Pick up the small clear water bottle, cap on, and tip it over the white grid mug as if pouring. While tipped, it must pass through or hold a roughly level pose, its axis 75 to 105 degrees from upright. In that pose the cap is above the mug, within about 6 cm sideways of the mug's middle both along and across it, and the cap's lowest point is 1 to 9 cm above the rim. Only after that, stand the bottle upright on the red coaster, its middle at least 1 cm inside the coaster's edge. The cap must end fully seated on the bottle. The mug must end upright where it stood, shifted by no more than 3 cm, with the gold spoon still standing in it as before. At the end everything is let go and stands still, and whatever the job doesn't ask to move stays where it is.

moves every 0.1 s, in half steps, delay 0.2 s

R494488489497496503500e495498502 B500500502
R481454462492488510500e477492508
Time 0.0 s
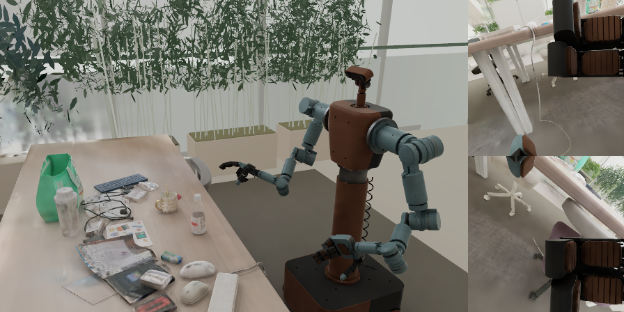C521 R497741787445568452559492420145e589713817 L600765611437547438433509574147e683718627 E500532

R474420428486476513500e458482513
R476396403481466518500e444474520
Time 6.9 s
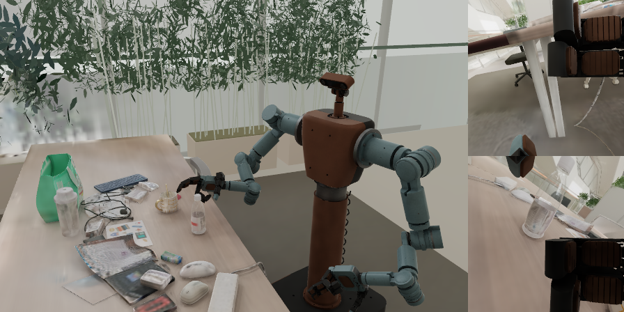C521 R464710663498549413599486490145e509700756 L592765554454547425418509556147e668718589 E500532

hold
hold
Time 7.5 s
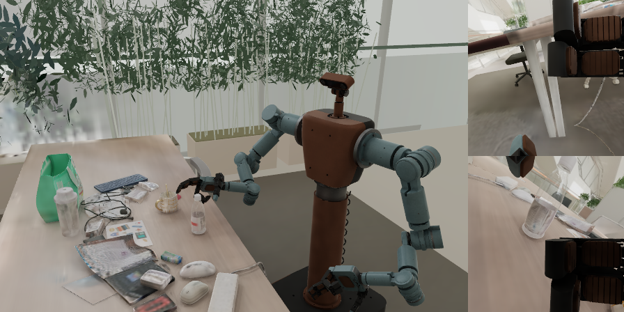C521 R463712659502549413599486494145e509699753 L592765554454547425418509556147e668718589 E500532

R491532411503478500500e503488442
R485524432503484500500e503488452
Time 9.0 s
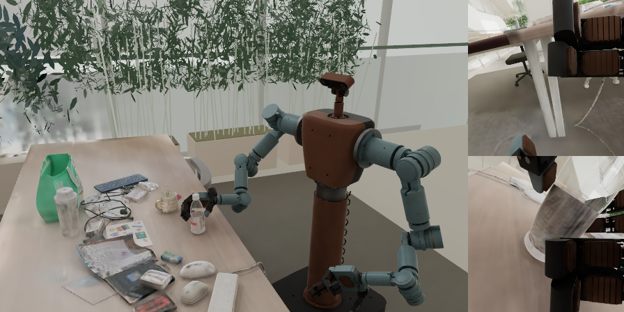C521 R461720639517549415598485511053e509697741 L592765554454547425418509556147e668718589 E500532

R500500500500500500487
R500500500500502500488
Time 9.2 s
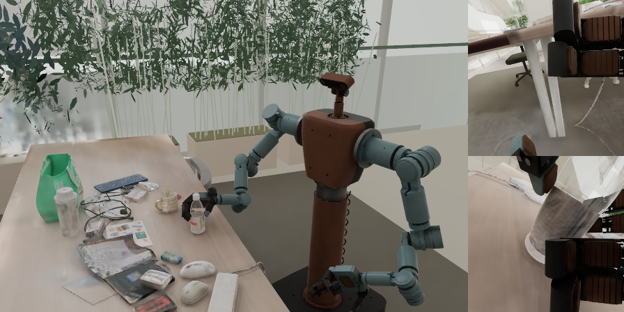C521 R461720639517549415598485511051e509697741 L592765554454547425418509556147e668718589 E500532

R500500500500500500488
R501486498
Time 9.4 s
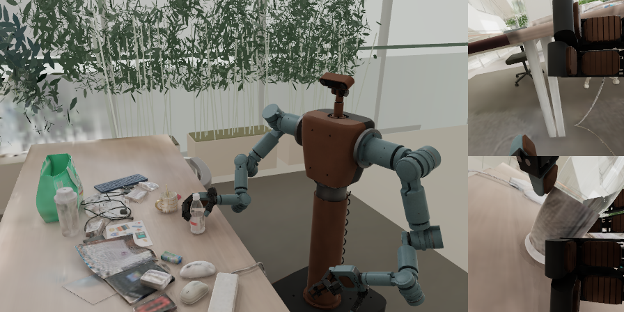C521 R461720639517549415598486511051e509697741 L592765554454547425418509556147e668718589 E500532

R499476502
R500472500
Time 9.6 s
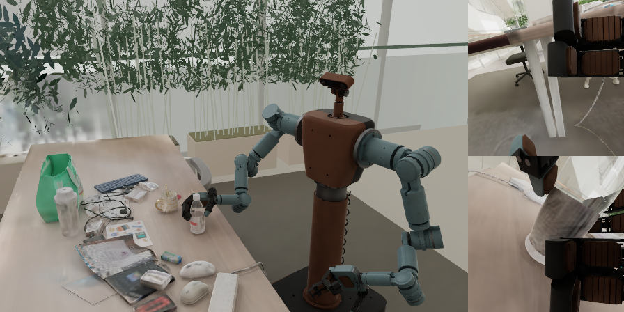C521 R461719639517550415598485511050e509697741 L592765554454547425418509556147e668718589 E500532

R498472499
R498470499
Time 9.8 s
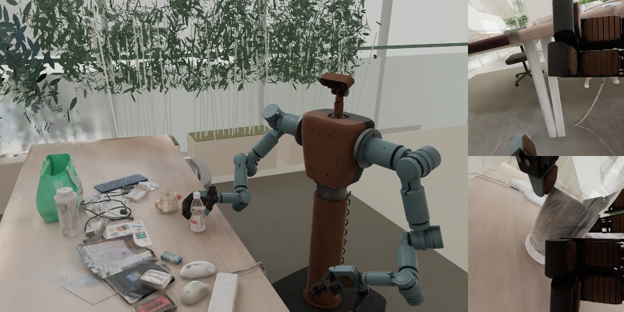C521 R461716639517550415598485512050e508696742 L592765554454547425418509556147e668718589 E500532

R499470502
R500472500
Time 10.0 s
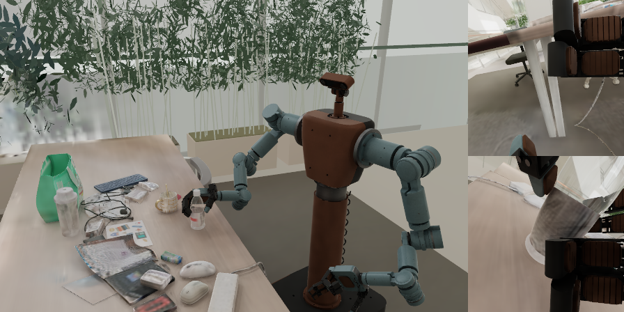C521 R461713638517550415598486512050e507695743 L592765554454547425418509556147e668718589 E500532

R500478500
R500488500
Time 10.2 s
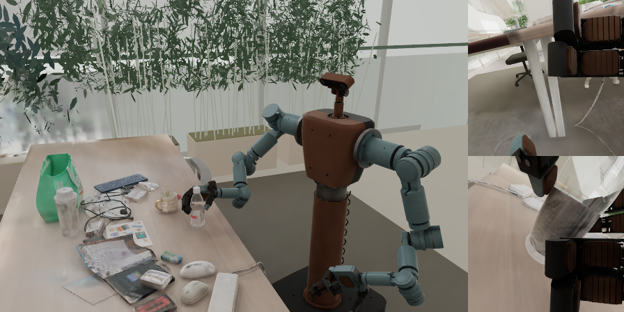C521 R461710638517550415598486512050e506694744 L592765554454547425418509556147e668718589 E500532

hold
hold
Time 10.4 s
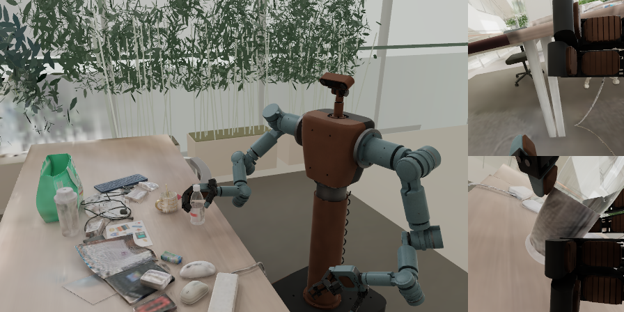C521 R461709638517550415598486512050e505694744 L592765554454547425418509556147e668718589 E500532

hold
R495496504499502502490e500500500
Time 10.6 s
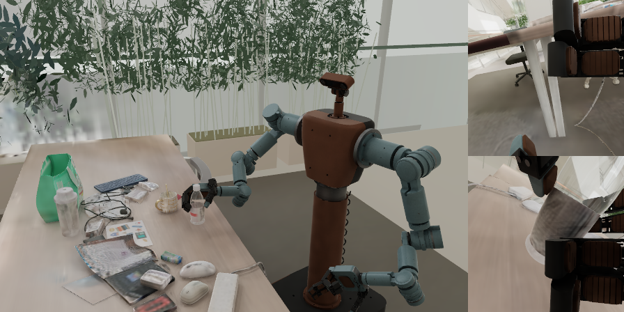C521 R461709639517550415598486512050e505694744 L592765554454547425418509556147e668718589 E500532

R480480510498504506490e500500503
R461462519497508515490e498502509
R442448532495512521490e499502514
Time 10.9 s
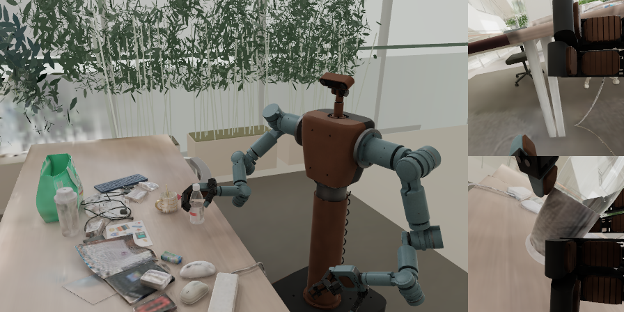C521 R459706639515549414599488510050e505694744 L592765554454547425418509556147e668718589 E500532

R430440545497514525490e497502520
R420438561500518527490e497504525
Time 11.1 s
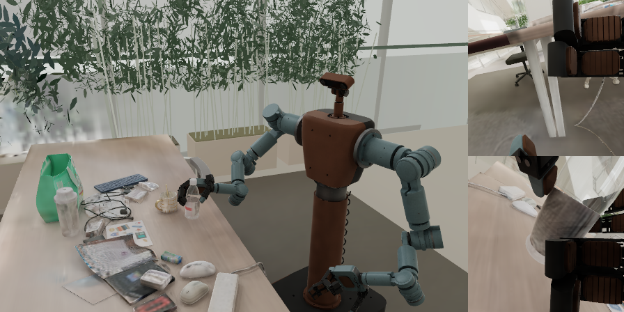C521 R453700643507548413600497506050e505694746 L592765554454547425418509556147e668718589 E500532

R413440575503522530490e498504526
R409446587505526531490e500504527
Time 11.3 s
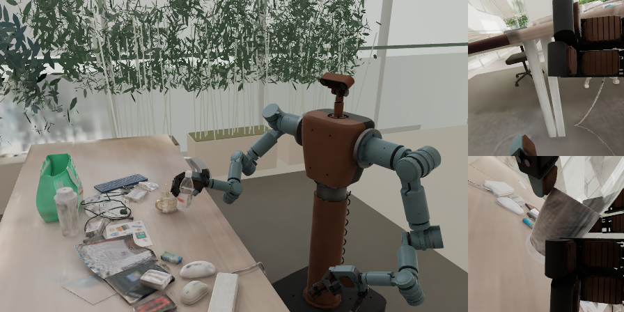C521 R444693649496548412600508499050e504694748 L592765554454547425417509556147e668718589 E500532

R411458596510528530490e501506528
R415472601516528529490e502506531
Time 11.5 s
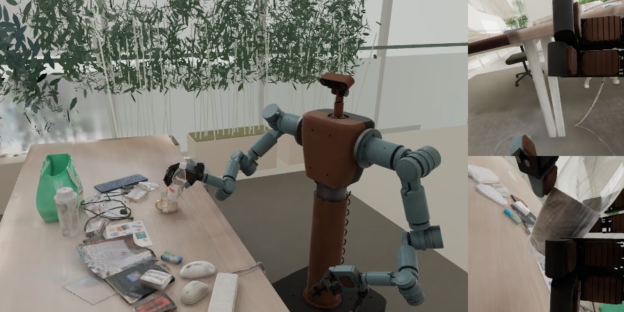C521 R434686658481548415597520490050e504695751 L592765554454547425417509556147e668718589 E500532

R418488608518528526490e502506531
R425502609523528519490e503506532
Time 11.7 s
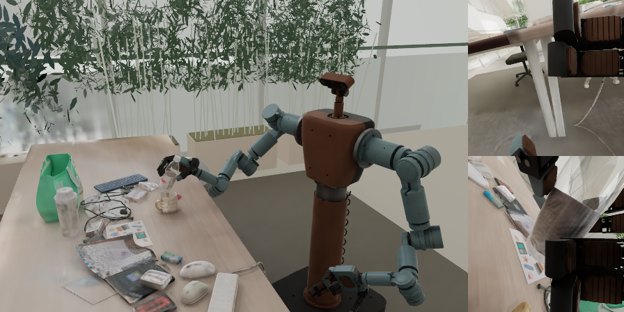C521 R425683669466550420593532481050e504696754 L592765554454547425417509556147e668718589 E500532

R433514607525528516490e505508531
R441524603523524512490e505508526
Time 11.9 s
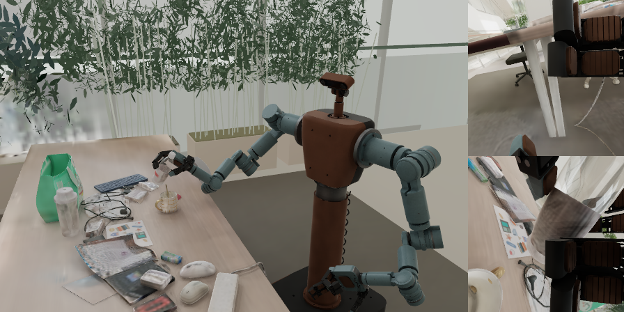C521 R416683681454553429587542475050e505696758 L592765554454547425417509556147e668718589 E500532

R451532593524522508490e507506525
R459534582522520504490e505506521
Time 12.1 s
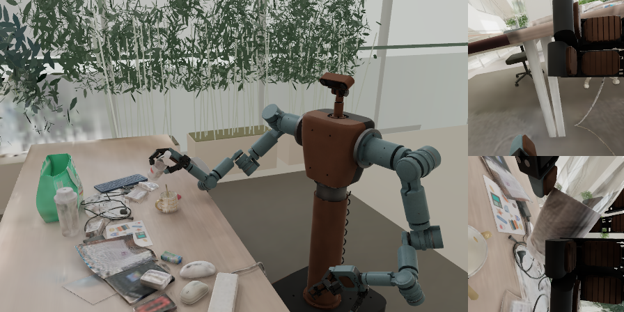C521 R410685692445557439582549471050e505697761 L592765554454547425417509556147e668718589 E500532

R470532565517516500490e504504515
R480526547512510501490e503502512
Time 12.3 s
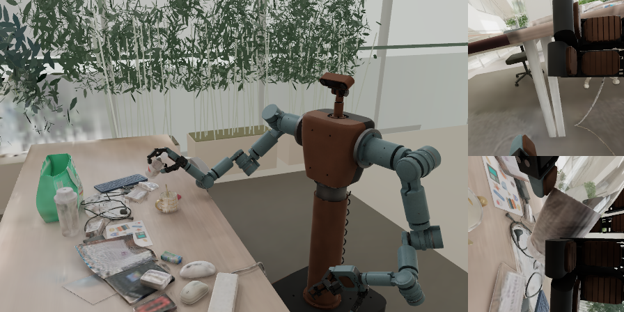C521 R405689701440561449579553470050e506698763 L592765554454547425417509556147e668718589 E500532

R490516527507506500490e502502507
R494506511e502502504
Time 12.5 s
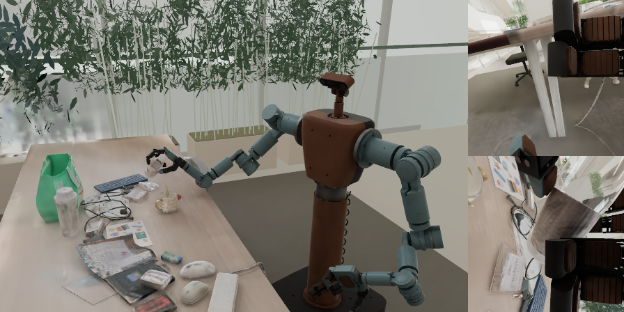C521 R403692707438563454578555469050e506698764 L592765554454547425417509556147e668718589 E500532

hold
hold
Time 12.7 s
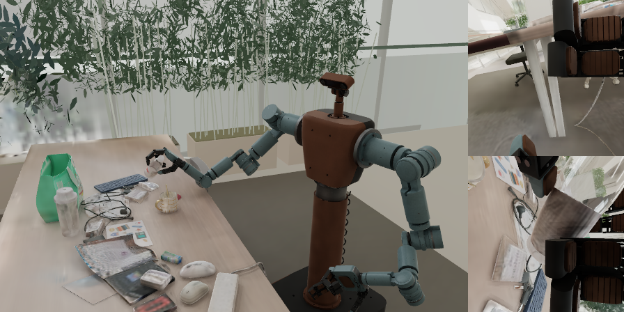C521 R402693708437564456577555468050e506698765 L592765554454547425417509556147e668718589 E500532

hold
hold
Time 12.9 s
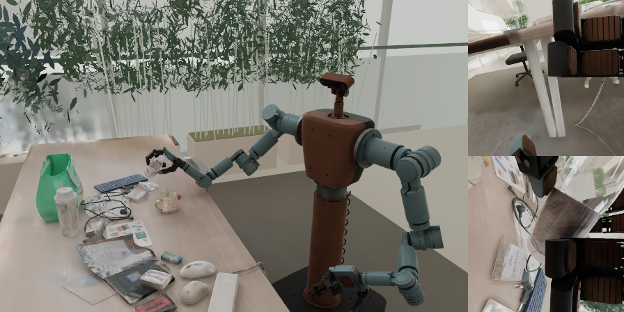C521 R402693708437564456577555468050e506698765 L592765554454547425417509556147e668718589 E500532

R501498498505498504490e498496503
R502496494522496511490e490490510
R503496490542496521490e484480518
R503504492556494529490e478474523
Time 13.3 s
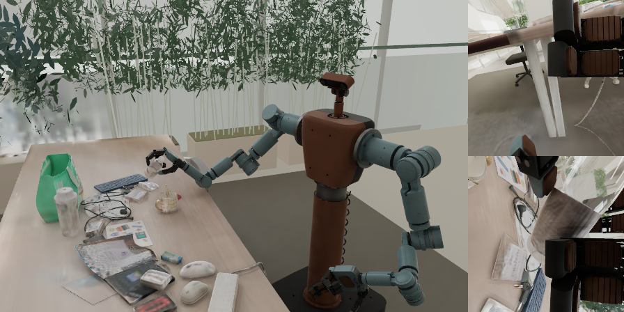C521 R403693707435565460576560474050e505697766 L592765554454547425417509556147e668718589 E500532

R503514500565492530490e477470528
R500524510566494529490e479468529
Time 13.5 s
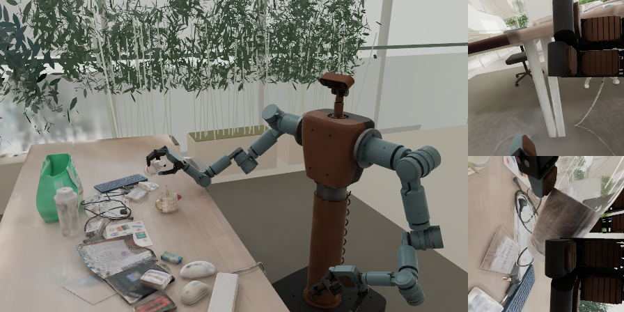C521 R403694706429565472569572491050e503695768 L592765554454547425417509556147e668718589 E500532

R497532518559494524490e482470524
R496530522547496517490e487476518
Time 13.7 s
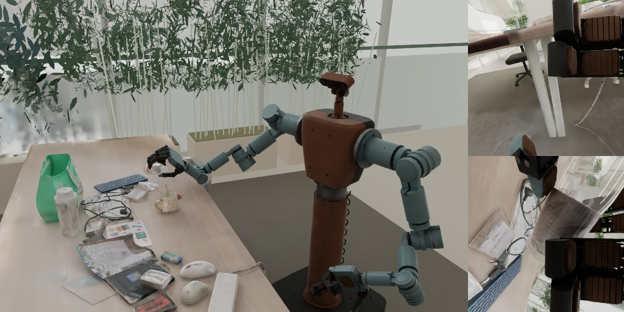C521 R404697707422562487560579512050e501691771 L592765554454547425417509556147e668718589 E500532

R497518518529498511490e492486511
R498506506509498504490e497496500
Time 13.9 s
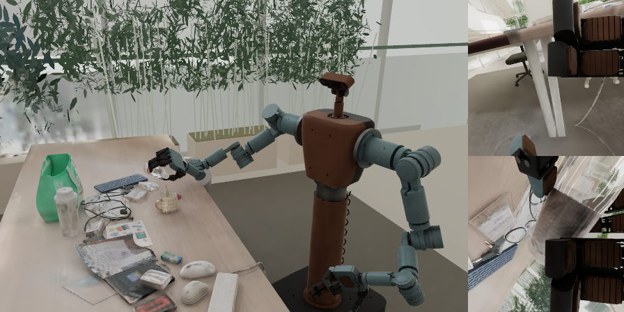C521 R403700709418557497554579528050e499689774 L592765554454547425417509556147e668718589 E500532

hold
hold
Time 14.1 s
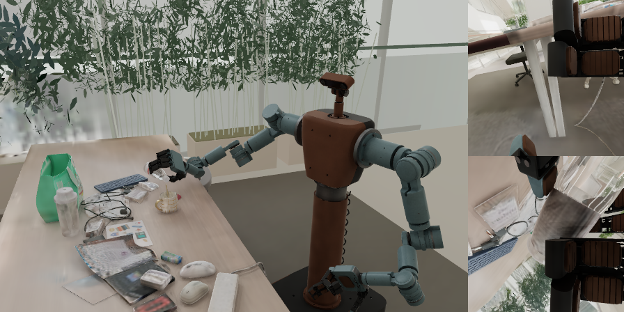C521 R403701710417556499552579532050e499688774 L592765554454547425418509556147e668718589 E500532

hold
hold
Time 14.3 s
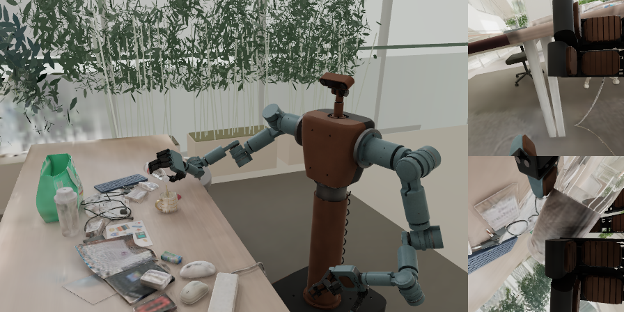C521 R403701710417556499552579532050e499688774 L592765554454547425418509556147e668718589 E500532

R502498501e502500504
R502494501494500495490e502502507
R503490502486500492490e504502508
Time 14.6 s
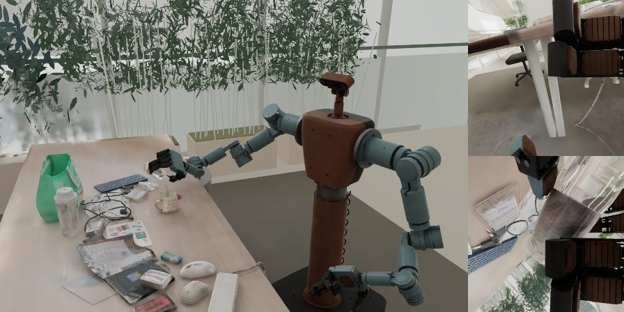C521 R403700710417555498552579532050e499688774 L592765554454547425418509556147e668718589 E500532

R505488506483498490490e506502512
R508486506476496485490e507502518
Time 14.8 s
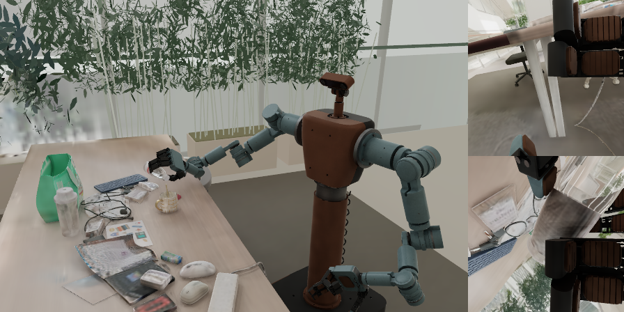C521 R403699710418558496555579527050e499688775 L592765554454547425418509556147e668718589 E500532

R510482507471498481490e509502522
R511488508469496477490e511502526
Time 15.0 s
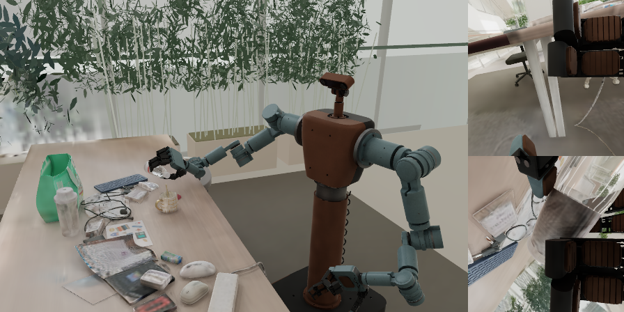C521 R404697711422561489559578521050e500689777 L592765554454547425418509556147e668718589 E500532

R513492510465494474490e511502526
R514494511463494470490e514500528
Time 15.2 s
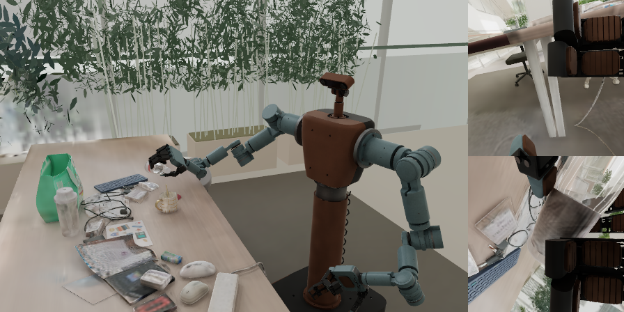C521 R405695712428566479565575512050e501689779 L592765554454547425418509556147e668718589 E500532

R519502511461492466490e515500531
R519508514460492463490e515498531
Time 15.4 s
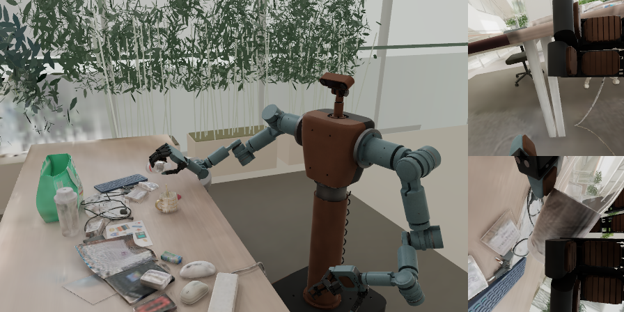C521 R407695713437570467573568503050e502689782 L592765554454547425417509556147e668718589 E500532

R517516515461494461490e513498530
R519522514460496460490e513496527
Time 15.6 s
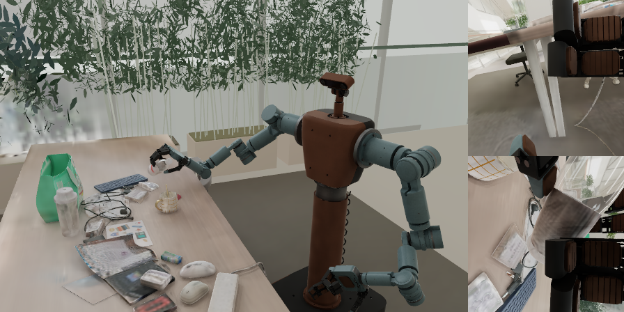C521 R409695714448572454583556495050e504689785 L592765554454547425417509556147e668718589 E500532

R519528514461496459490e513496527
R521536515463496460490e514496525
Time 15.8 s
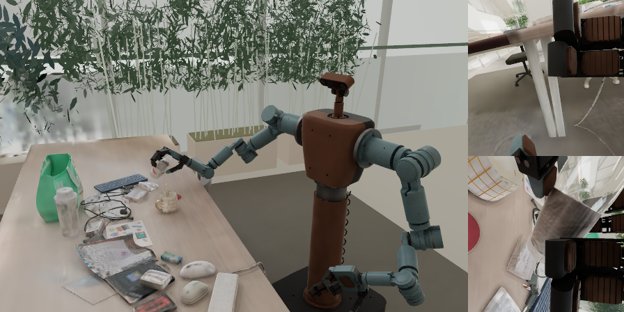C521 R410697716460570441590542488050e505689788 L592765554454547425417509556147e668718589 E500532

R521540515464498461490e512494524
R519542514469498462490e511494523
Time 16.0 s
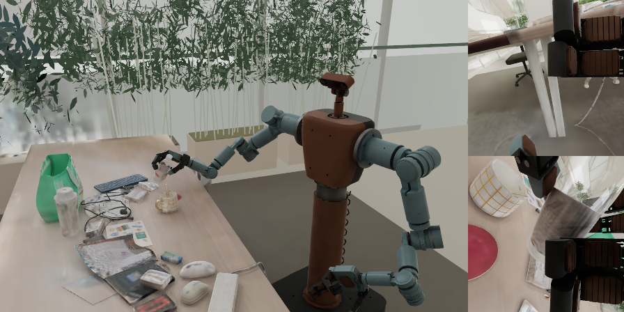C521 R412701717472566430596525485050e507688791 L592765554454547425417509556147e668718589 E500532

R518542516473500465490e512494521
R518538513478502469490e510494517
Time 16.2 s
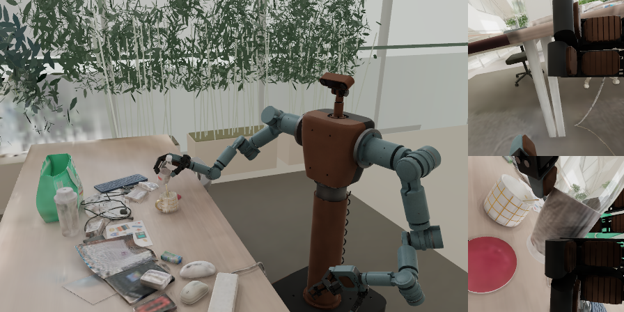C521 R414706719482560422598508483050e508688793 L592765554454547425417509556147e668718589 E500532

R517532510482502474490e507494515
R514522508486500482490e504496511
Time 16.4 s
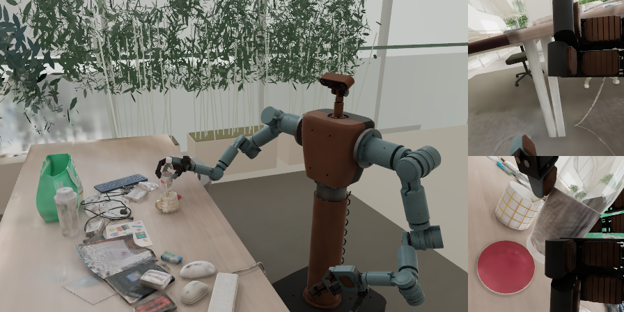C521 R416710721488554417598494482050e509687795 L592765554454547425417509556147e668718589 E500532

R508514503493500490490e504498505
R503506500e502500501
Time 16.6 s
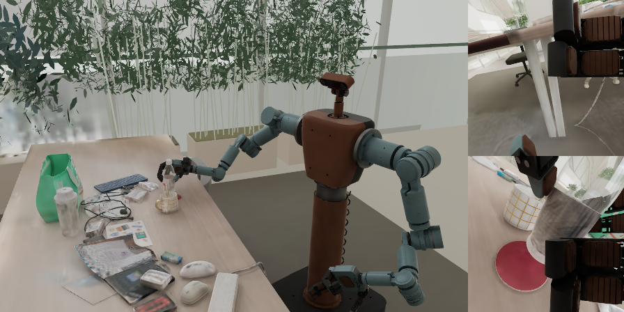C521 R418713721492550414598486483050e509687796 L592765554454547425417509556147e668718589 E500532

hold
hold
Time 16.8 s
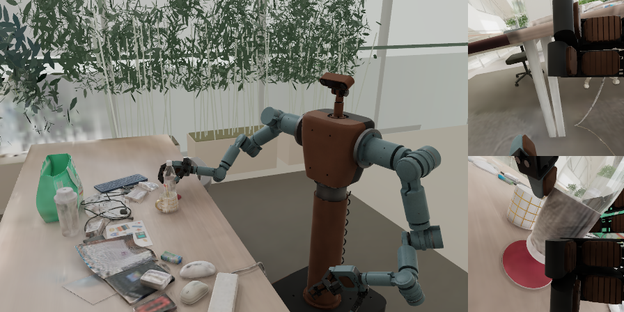C521 R418714722492550413597485482050e510687796 L592765554454547425417509556147e668718589 E500532

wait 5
R500510500e501504496
R500530500e501512486
R500534500e501512486
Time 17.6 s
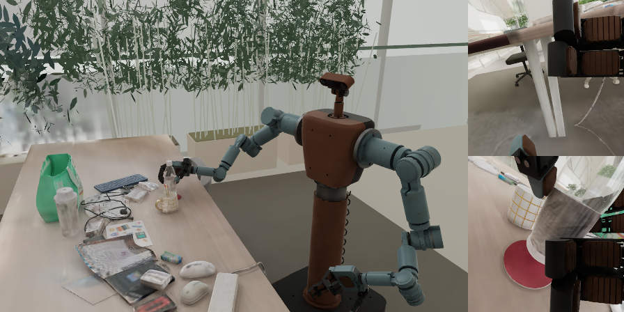C521 R418714722492549413597484482049e510687796 L592765554454547425417509556147e668718589 E500532

R500516500e500506493
hold
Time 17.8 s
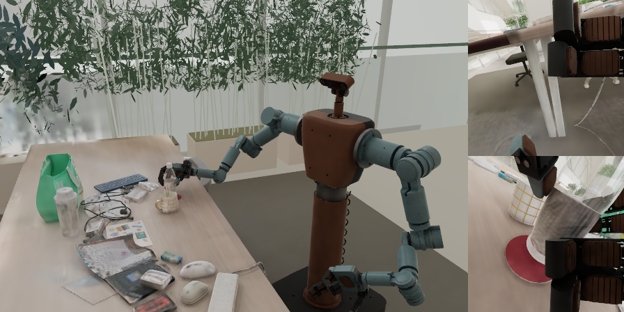C521 R418719722493550413597484483049e510688795 L592765554454547425417509556147e668718589 E500532

hold
hold
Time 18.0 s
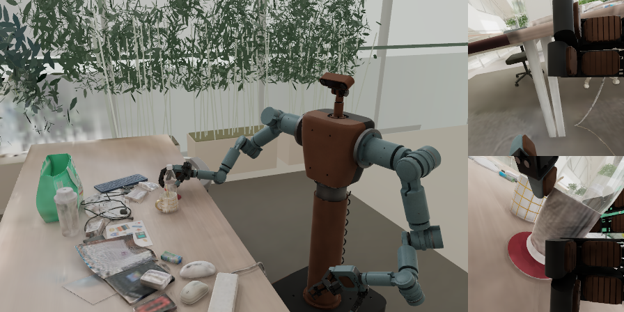C521 R418719722493549413597484483049e510689794 L592765554454547425417509556147e668718589 E500532

hold
R500500500500500500540
R500500500500500500540
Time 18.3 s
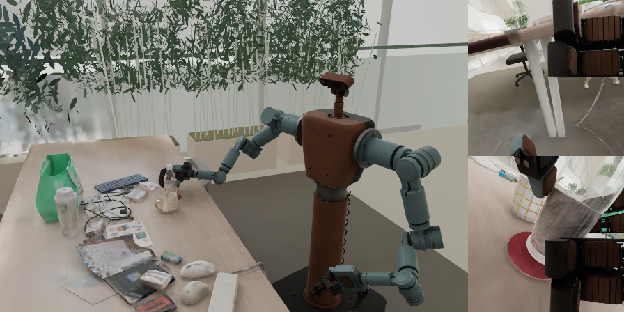C521 R418719722493549413597484483049e510689794 L592765554454547425417509556147e668718589 E500532

R500500500500500500540
R500500500500500500539
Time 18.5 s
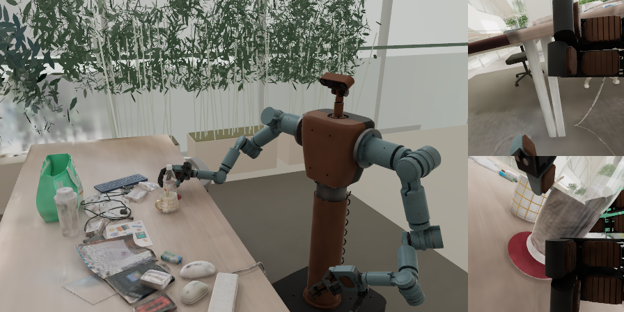C521 R418719722493549413597484483075e510689794 L592765554454547425417509556147e668718589 E500532

R500500500500500500524
R500500500500500500507
